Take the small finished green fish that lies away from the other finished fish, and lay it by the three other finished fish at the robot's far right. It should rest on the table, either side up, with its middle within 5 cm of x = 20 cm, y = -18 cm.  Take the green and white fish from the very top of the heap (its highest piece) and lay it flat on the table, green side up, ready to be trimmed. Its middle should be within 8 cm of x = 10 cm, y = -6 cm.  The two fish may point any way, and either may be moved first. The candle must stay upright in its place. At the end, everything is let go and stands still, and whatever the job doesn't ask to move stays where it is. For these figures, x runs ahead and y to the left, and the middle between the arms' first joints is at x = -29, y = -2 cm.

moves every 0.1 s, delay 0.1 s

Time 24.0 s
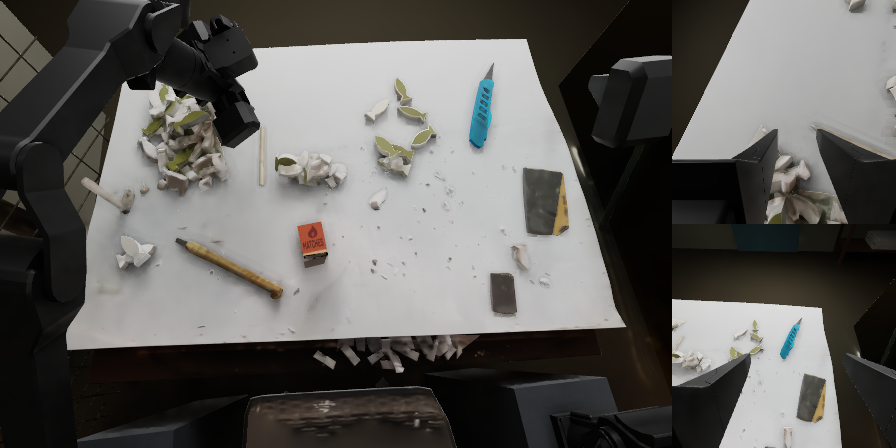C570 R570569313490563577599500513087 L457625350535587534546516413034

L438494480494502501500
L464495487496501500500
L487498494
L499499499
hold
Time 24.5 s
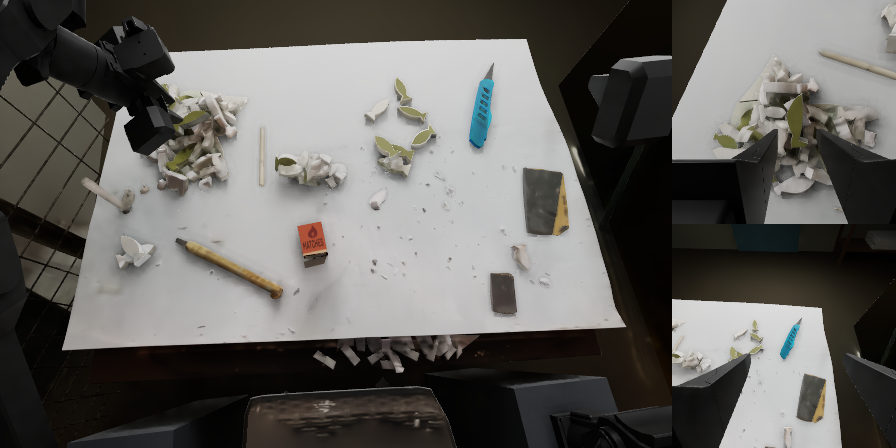C570 R570569313490563577599500513087 L435623344535590527545509411034

hold
hold
hold
L501503501501501499500
L502505502
L503507503500501498500
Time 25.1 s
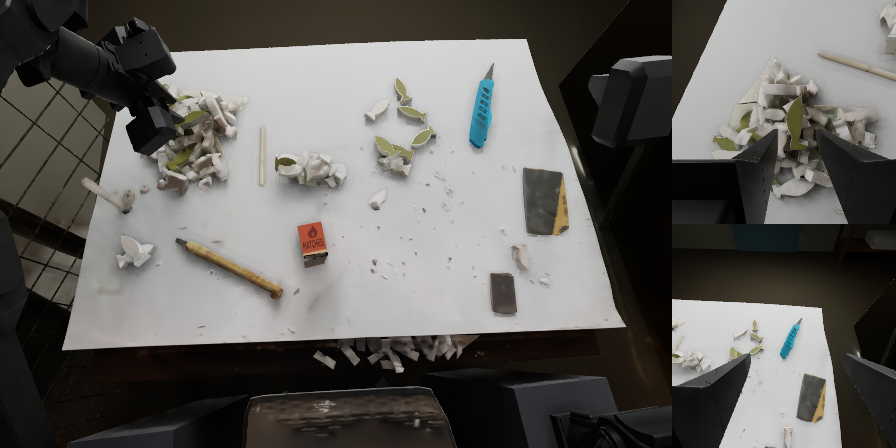C570 R570569313490563577599500513087 L435624344536589527544509411034

L503506503
L503506503500501498500
L502505502
L502504502
L503504501
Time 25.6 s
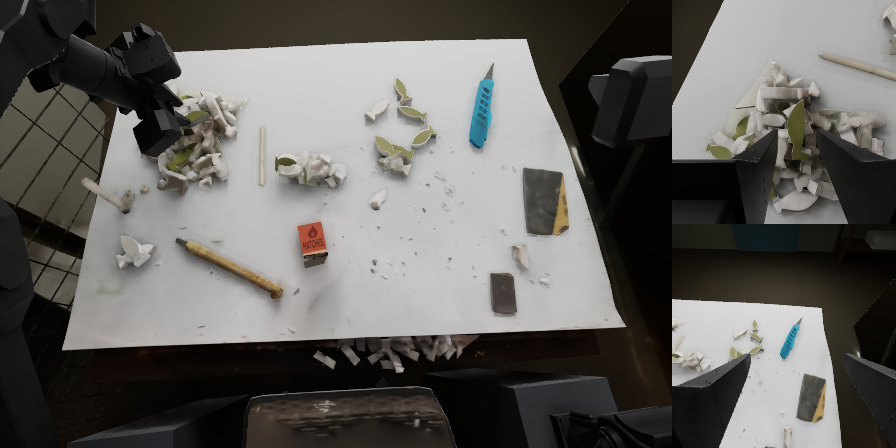C570 R570569313490563577599500513087 L437626345538588527543508410034

L503505501
L502505501
L501504502
L501505502
L501504502500501500500
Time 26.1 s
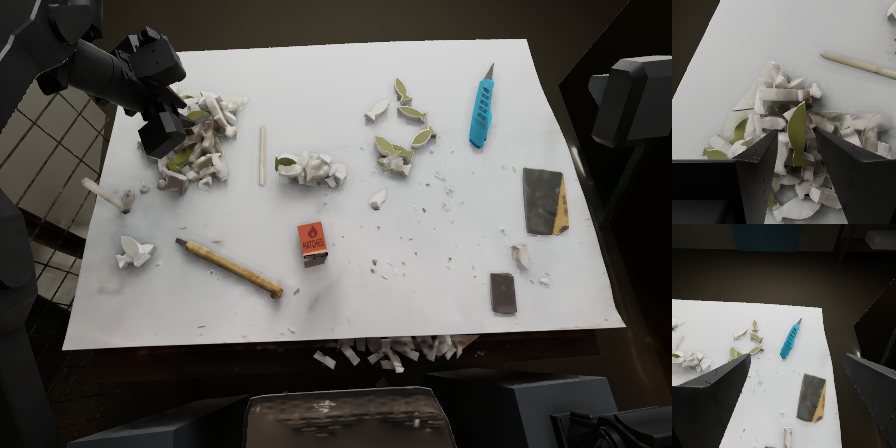C570 R570569313490563577599500513087 L438628346539588527543508410034

L502504502
L502504501
L503504501
L502504501
L501502501
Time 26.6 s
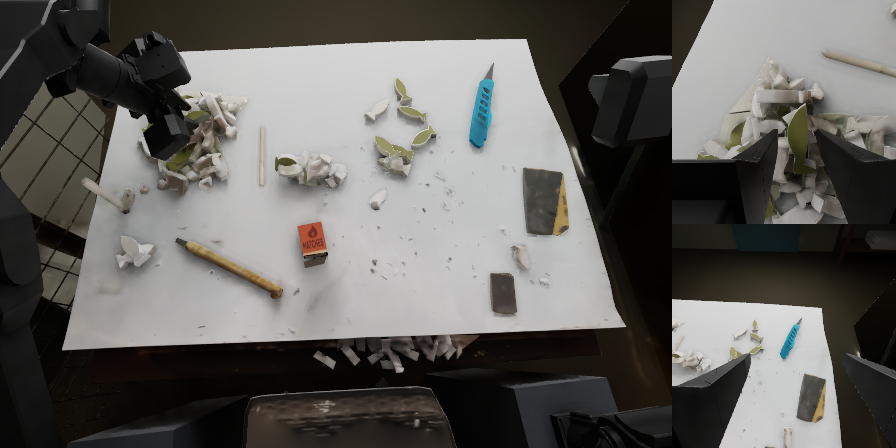C570 R570569313490563577599500513087 L439630346539588526542508410034

hold
hold
hold
L500501500500500499495
L499500501501500499495
L500501500500500500495
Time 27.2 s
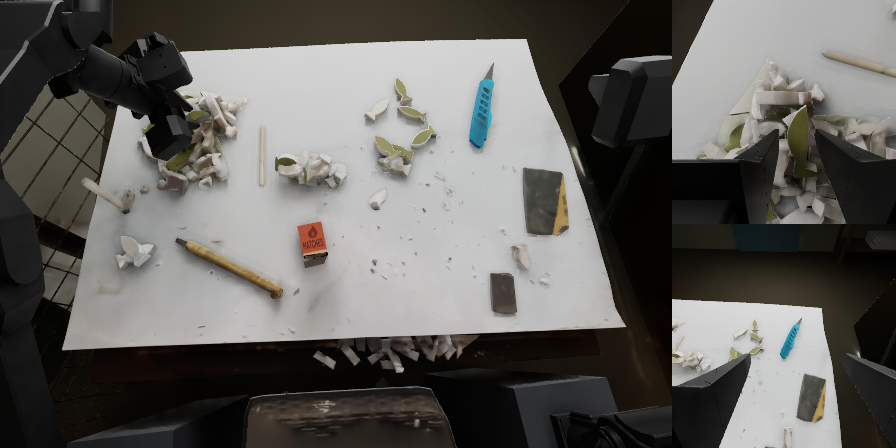C570 R570569313490563577599500513087 L439631346539588526542508410029

L500499500500500500495
L500499500500500500495
L500500500500500500495
L500500500500500500495
L500500500500500500495
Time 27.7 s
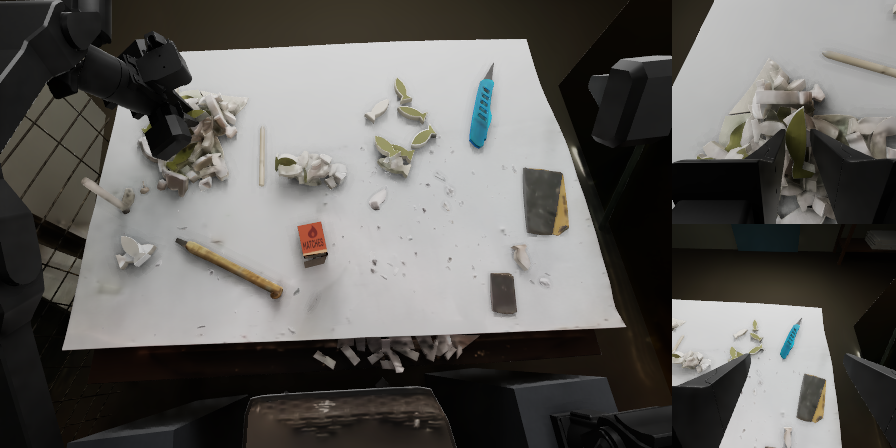C570 R570569313490563577599500513087 L439631346539588526542508410021

L498495498500500500495
L495490496500500500495
L502481491500492501495
L510474487500485501508
L522470480500481501500
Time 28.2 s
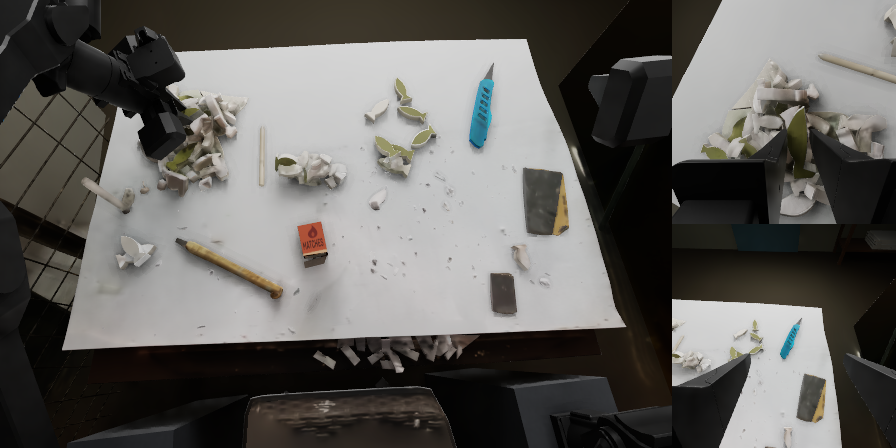C570 R570569313490563577599500513087 L439626344537589529548508413018

L527468474500481501500
L529467470500480501500
L530465470499480500500
L518479482500489500500
L505493494500497500500
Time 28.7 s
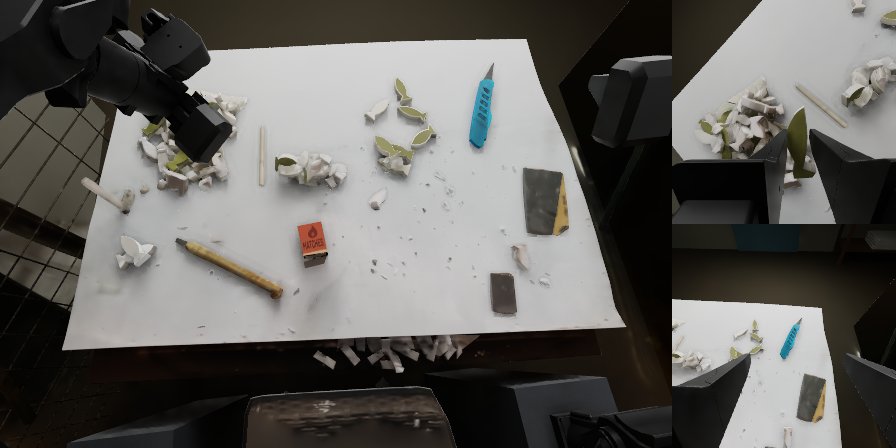C570 R570569313490563577599500513087 L452609332523589539573510432018

L497500500
hold
hold
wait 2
L508503498499500500500
L529511494496500499500
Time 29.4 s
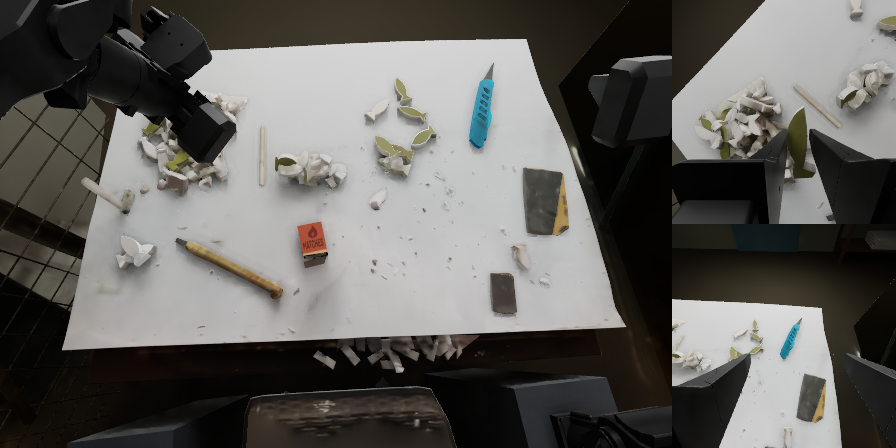C570 R570569313490563577599500513087 L453609331523589539574510433018

L555522488493500499500
L575530479491500500500
L584534469490500501500
L584535461491500502500
L575532458492500503500
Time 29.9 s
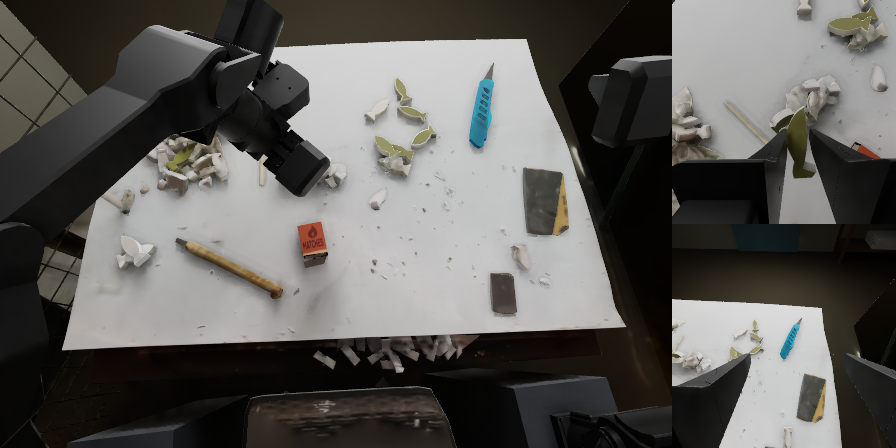C570 R570569313490563577599500513087 L484621320522594527574502432018

L558526463494500503500
L534516476497500502500
L512506491
L502501499
hold
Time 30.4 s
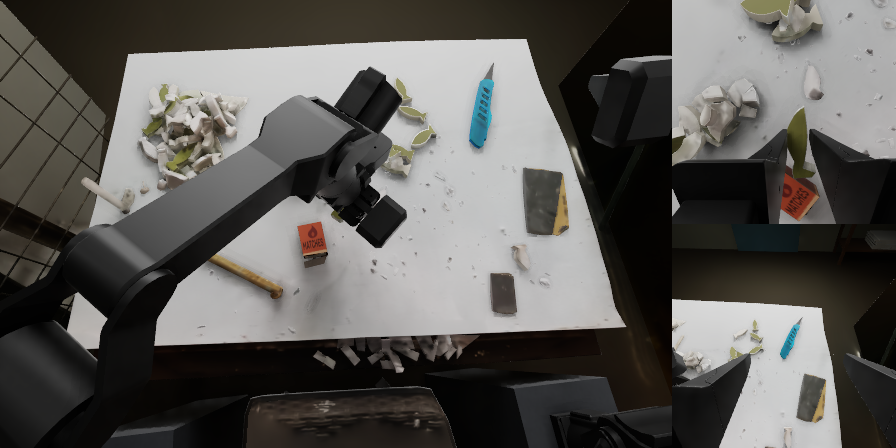C570 R570569313490563577599500513087 L504630307519596520573500432018

hold
hold
L500501500
L500503500
L500505500
L500505500
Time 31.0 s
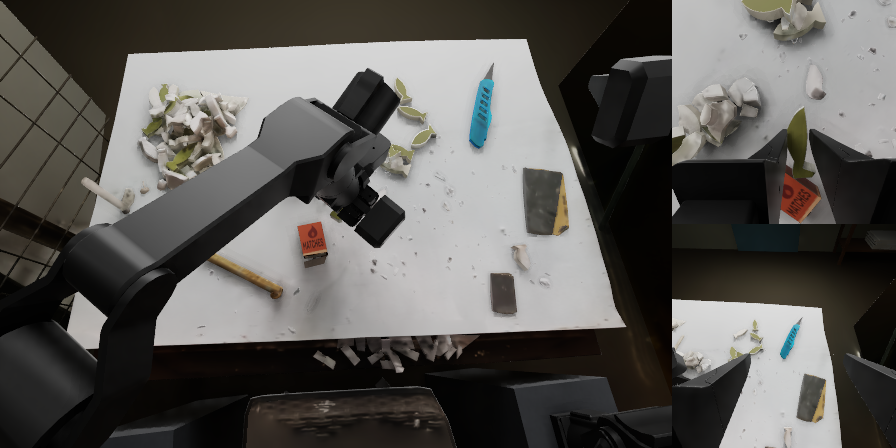C570 R570569313490563577599500513087 L504631307519596520573500432018

L500506500
L500505500
L500506499
L500505500
L500506499
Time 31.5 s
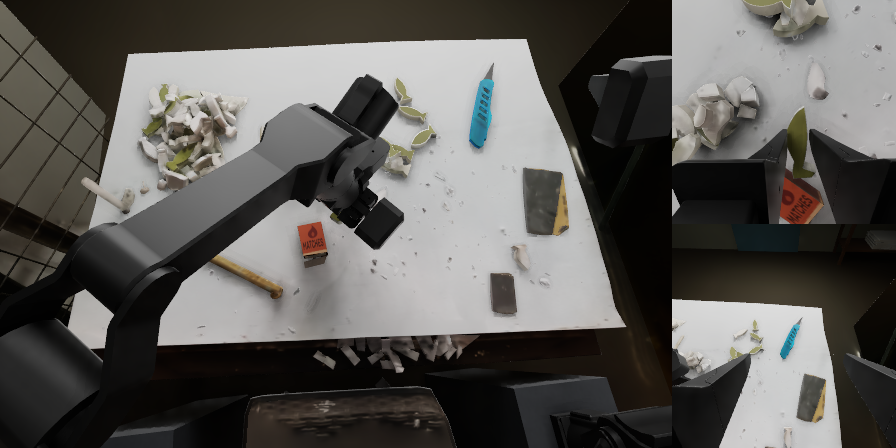C570 R570569313490563577599500513087 L504633307519596520573500432018

L500505499
L500505499
L500506500
L500505500
L500505500
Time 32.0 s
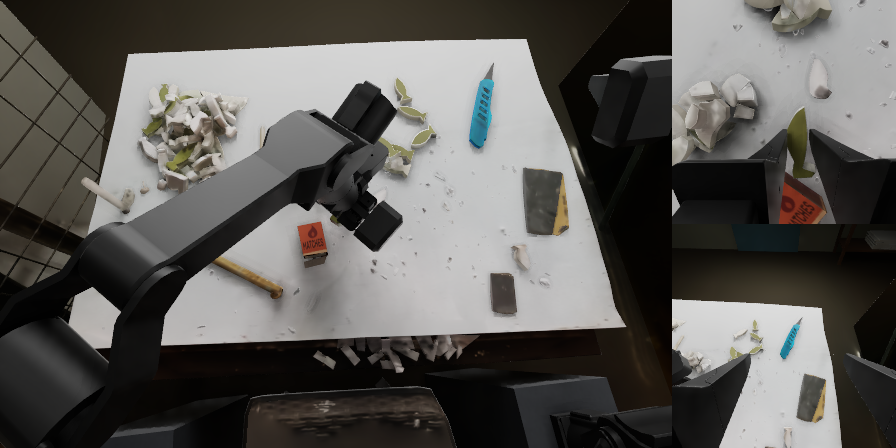C570 R570569313490563577599500513087 L504635307519596520573500432018

L500504499
L501504499
L500506499
L500505500
L500506500
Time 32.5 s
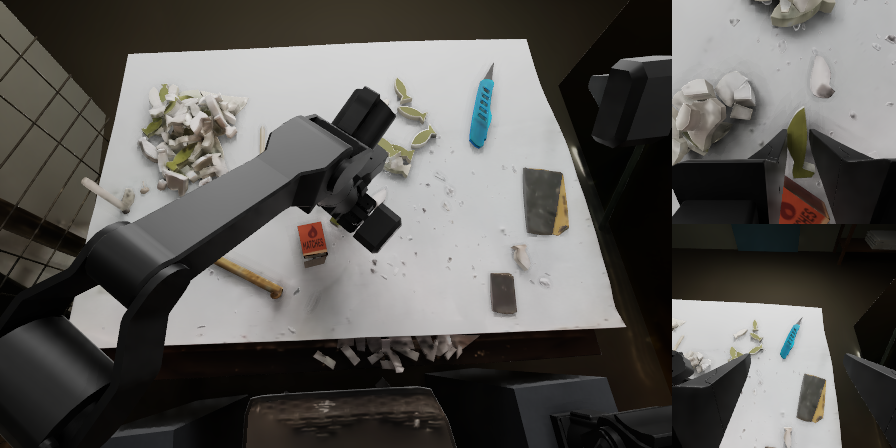C570 R570569313490563577599500513087 L504637307519596520573500432018

L500506499
L500504500
L500503500
hold
hold
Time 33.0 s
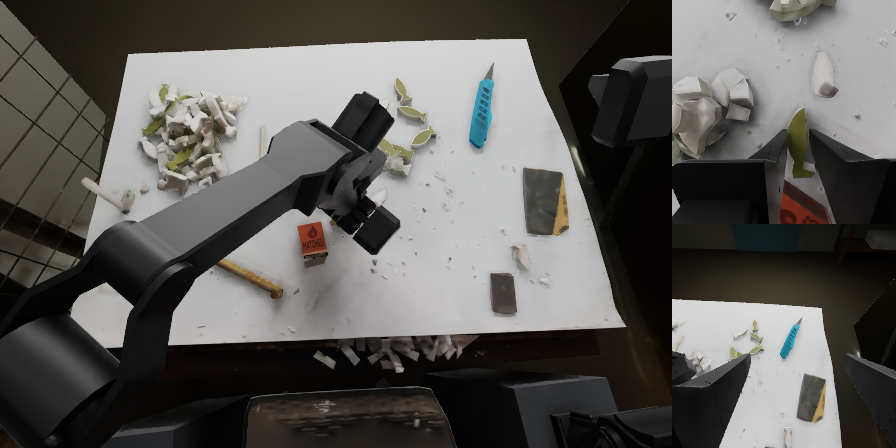C570 R570569313490563577599500513087 L504639307519596520573500432018

hold
L500499499500500500518
L500499500500500501518
L500492499502500498510
L500485499505500496500
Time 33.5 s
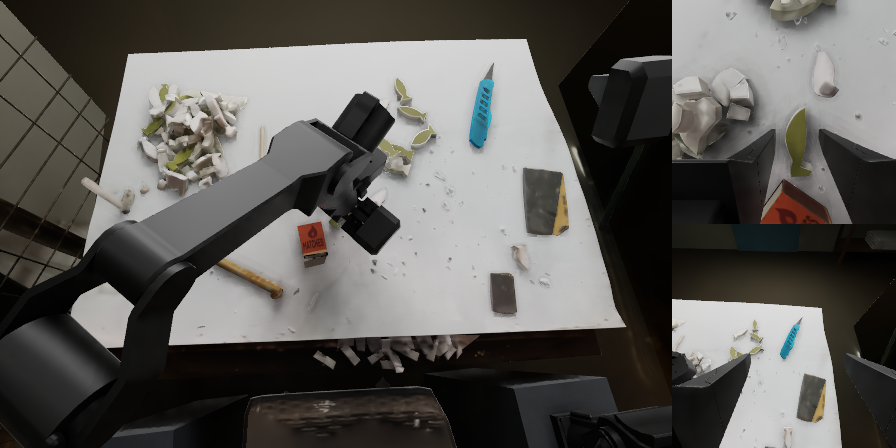C570 R570569313490563577599500513087 L504638307519596521573501432036

L499478498508500494500
L498476497509500494500
L496473495510500492500
L495472493511500492500
L492472488507500495500
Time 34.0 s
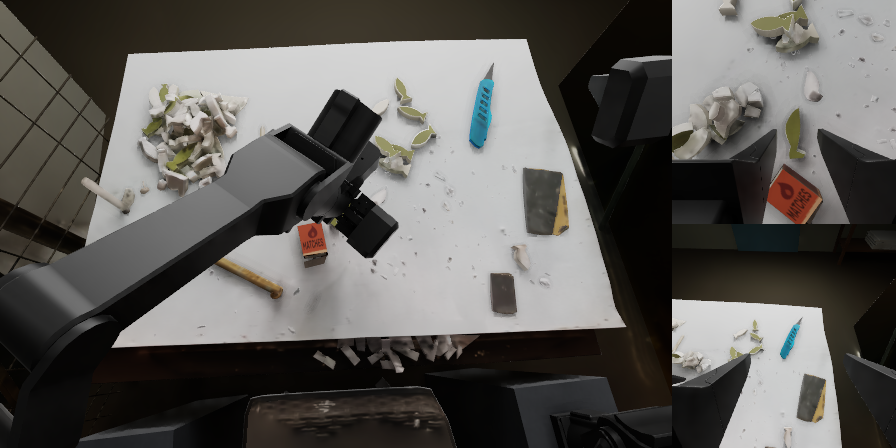C570 R570569313490563577599500513087 L503627306529589534574502432036

L490472485503500498500
L493483491
L498495497
hold
hold
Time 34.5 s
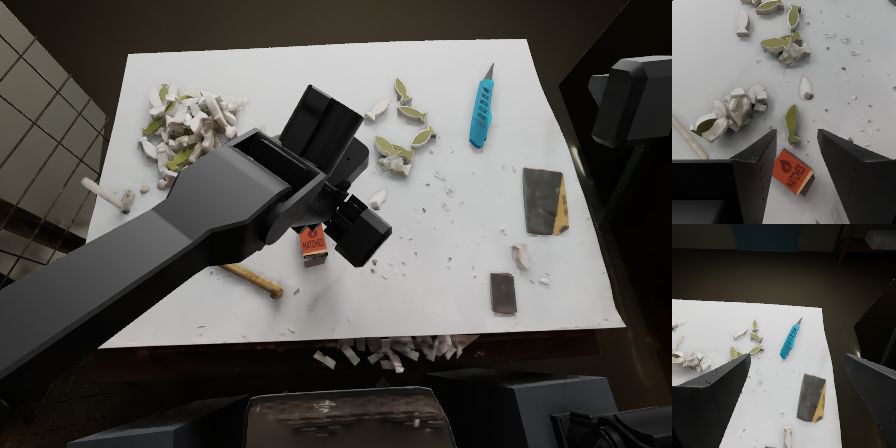C570 R570569313490563577599500513087 L500619302532587539574503432036

hold
hold
hold
hold
hold
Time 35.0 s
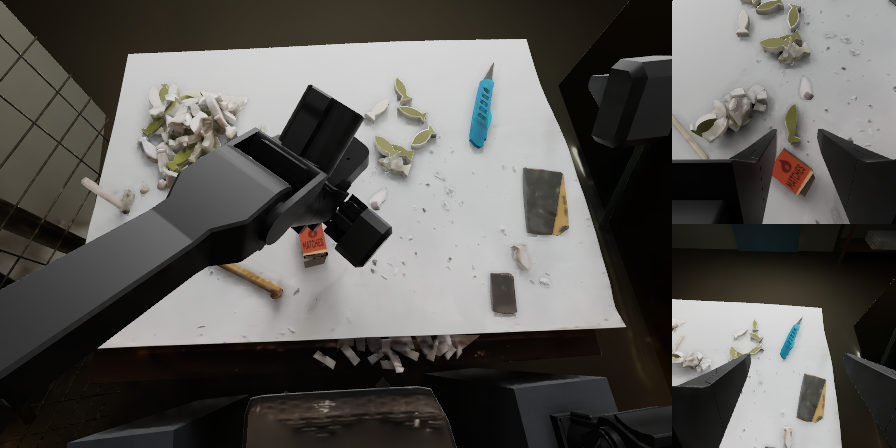C570 R570569313490563577599500513087 L500619302532587538574503432036

hold
hold
hold
hold
hold
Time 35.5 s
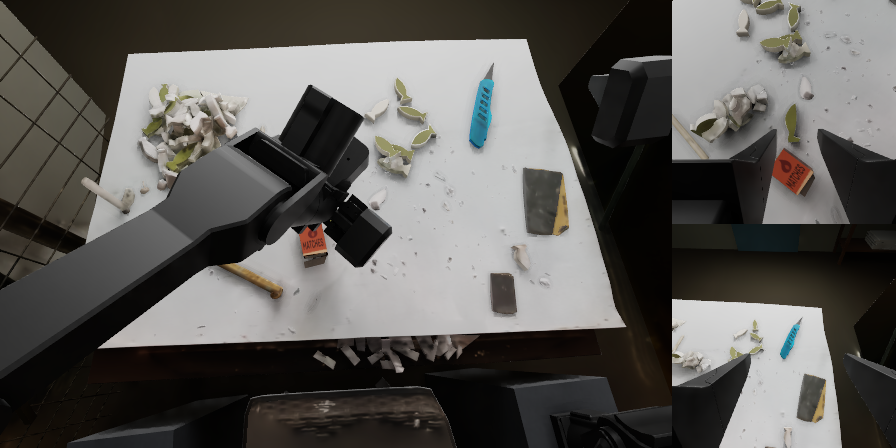C570 R570569313490563577599500513087 L500619302532587538574503432036

done
